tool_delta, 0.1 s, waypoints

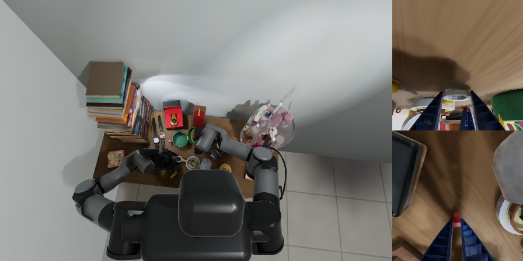R 41 1220 299, -6 100 5, -64 0 -77, 11. L -93 1222 232, 54 83 17, -31 1 95, 39. Camera 1239, 1 95 32, 100 -1 0

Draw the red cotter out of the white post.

R500500501501500499489 L501501500500500500488
